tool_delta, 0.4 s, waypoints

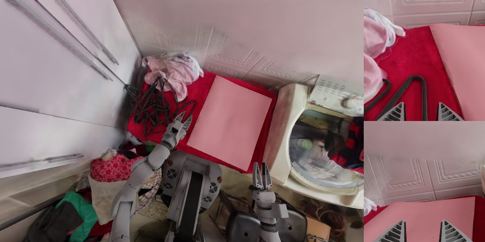R 384 709 -125, 2 14 99, 97 25 -6, 39. L 25 798 146, 44 56 71, 85 -1 -52, 35. Camera 876, -1 99 14, 100 1 0

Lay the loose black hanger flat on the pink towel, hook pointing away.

R500500500500500500501 L486505548500500500499
